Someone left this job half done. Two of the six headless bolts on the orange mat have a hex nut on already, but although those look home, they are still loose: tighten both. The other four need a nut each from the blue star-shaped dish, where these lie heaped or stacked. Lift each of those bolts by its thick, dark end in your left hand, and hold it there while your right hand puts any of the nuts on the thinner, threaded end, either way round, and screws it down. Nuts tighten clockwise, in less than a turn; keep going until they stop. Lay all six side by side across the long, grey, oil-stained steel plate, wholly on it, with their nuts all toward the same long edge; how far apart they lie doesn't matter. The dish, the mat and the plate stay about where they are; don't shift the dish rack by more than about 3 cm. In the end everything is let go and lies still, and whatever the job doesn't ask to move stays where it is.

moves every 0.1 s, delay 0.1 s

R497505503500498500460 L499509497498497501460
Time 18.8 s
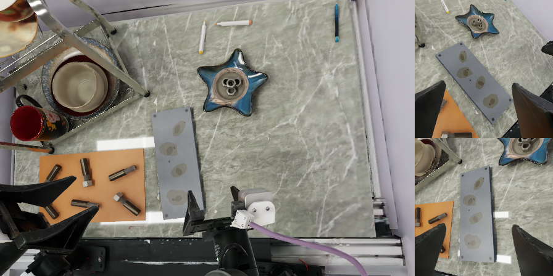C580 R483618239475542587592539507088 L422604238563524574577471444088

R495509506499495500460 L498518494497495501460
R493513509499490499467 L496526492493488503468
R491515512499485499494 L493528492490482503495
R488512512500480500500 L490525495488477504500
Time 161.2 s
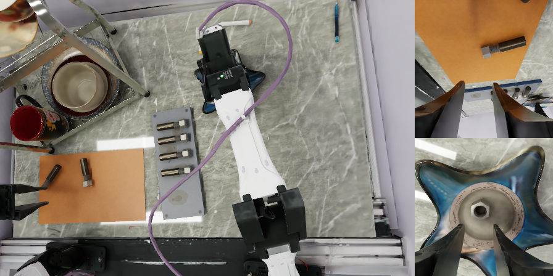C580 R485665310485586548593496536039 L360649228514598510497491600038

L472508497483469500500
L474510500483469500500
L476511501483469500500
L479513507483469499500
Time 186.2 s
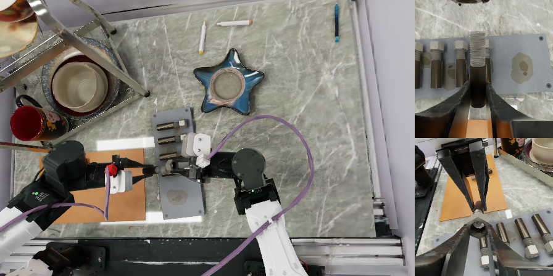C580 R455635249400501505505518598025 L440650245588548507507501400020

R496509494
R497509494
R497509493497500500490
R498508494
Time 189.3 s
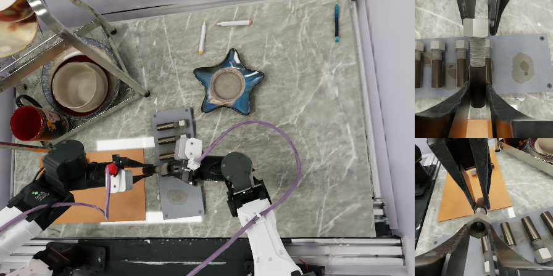C580 R451642247400503505506520598025 L439650246587548507508501400020

R495503500
R496502501 L501498501
R495503501 L501498501
R495503500 L502498500
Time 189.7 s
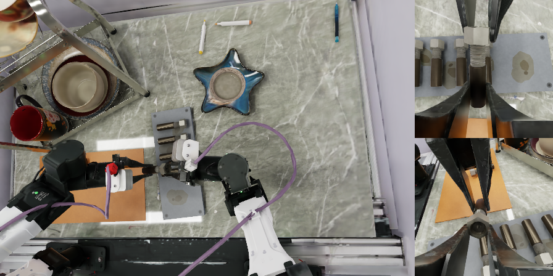C580 R449643247400502505505518598025 L439650246587549507508501400020

R496503500497501500490 L502498500
R497502500497501500490 L503497500
R497502500497501500490 L503497500
R497502500497501500490 L503497500
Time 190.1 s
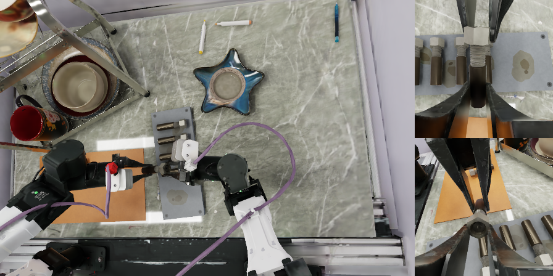C580 R449643247400502505505518598025 L439651246587549508509500400020

R498501500497501500490 L503497500
R499500500 L503497500
R500500499498500500528 L503497500
R500500499498500500528 L502497501
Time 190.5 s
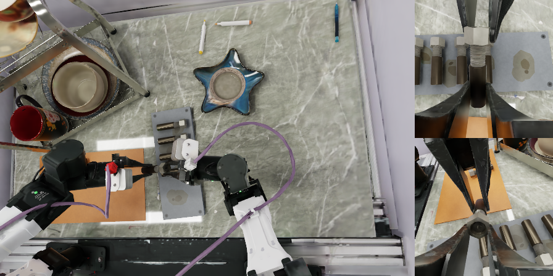C580 R448643248400502506506519598025 L439651246587549508509500400020

R500500499499500500526 L502497501
hold
R504499501 L499502497
R504499501 L499503496
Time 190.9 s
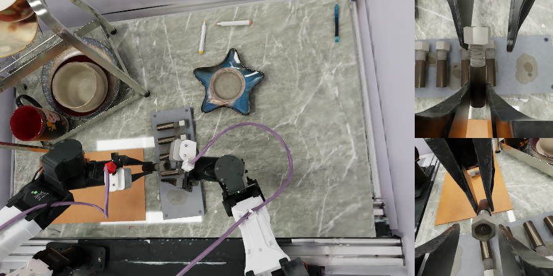C580 R447643247400502506506520598052 L439649247587548509509503400020

R504500500 L499503496
R503500500499499496500 L498503497
R502500499499498493500 L498503497
R502500500499497486500 L499503497
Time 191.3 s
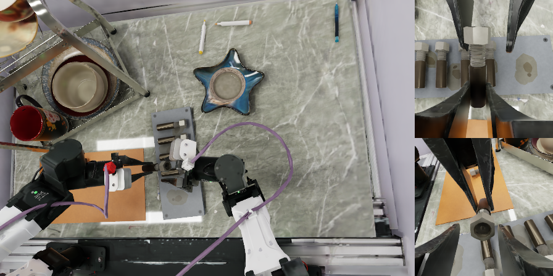C580 R448645247400504506506523597052 L439649247588547509509503400020

R501493502502495483500 L498503497
R501492501503494479500 L498503497
R503499498501493477500 L498503498
R504508491497493474500 L499502498
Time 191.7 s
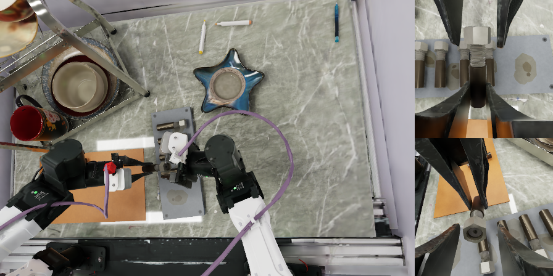C580 R447642250402518504507521598052 L439650247587548508509502400020

R505511488496492473500
R506510486496492473500
R506510487497492473500
R507512487514485480494
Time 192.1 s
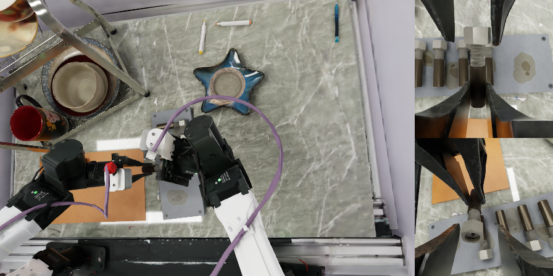C580 R447642250408540499507519598052 L439650246587548508509501400020

R508513488532477487494
R507510489547469493500
R504502493557464498500
R501493496564461501500
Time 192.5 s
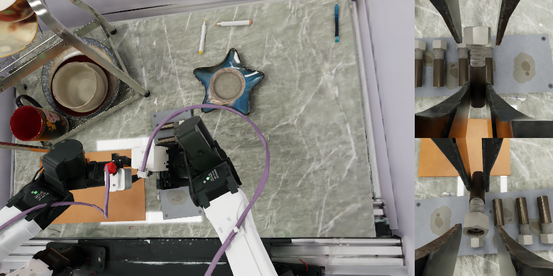C580 R449648248416553494491497599046 L439650246587548508509501400020

R499486499567459504500
R497484502552468504500
R495485501535478504500 L499500502
R494486501520487503500 L499500502
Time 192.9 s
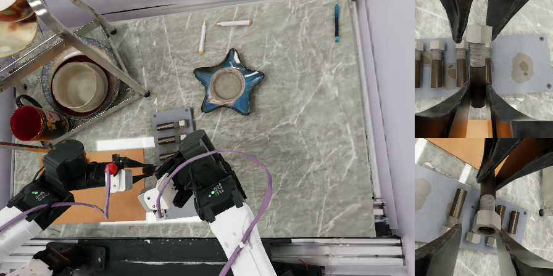C580 R450648247417555494462450578046 L440650246587548507508501400020

R495488499512492503500 L499500502
R496488498508494503500
R496489497506496503500
R496489497505497503500
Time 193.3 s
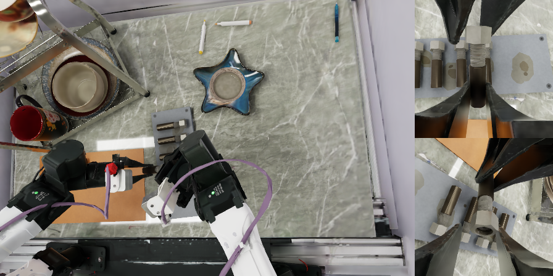C580 R450648248416555494457442570046 L440650246587548507508501400020

R497491497503498503500
R498494498
R499499499
R499501498
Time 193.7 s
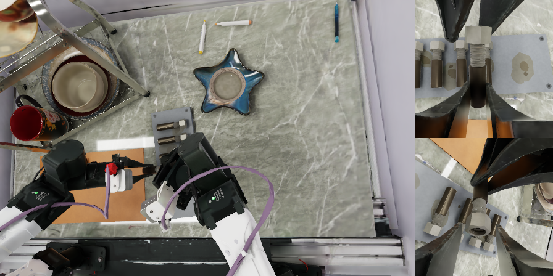C580 R449645248416553495457438566046 L440650246587548507508501400020

R500501498
R500502499
hold
hold
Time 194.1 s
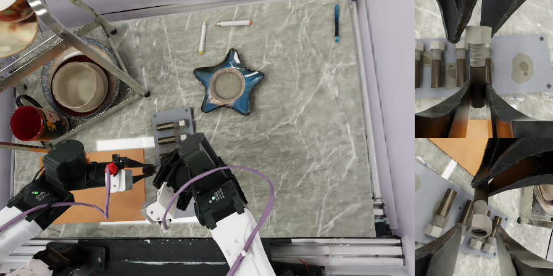C580 R449645247415553494457438566046 L440650246587548507508501400020

hold
R500499498494503499500
R499496496489505499500
R499496497489505499500
R499495497491504499500
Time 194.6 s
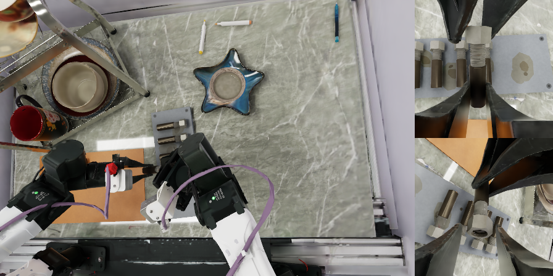C580 R449645247415552494458440569046 L440650246587548507508501400020

R498495499495502499500
R498496499496501499500
R498496499497501499460
R498495500498501499460
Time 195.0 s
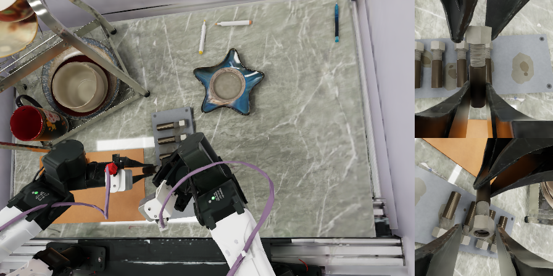C580 R449645246415552493459444572040 L440650246587548507508501400020

R498497500498501500466
R499499498498500500472
R499500498499500500472
R499500499500499500472
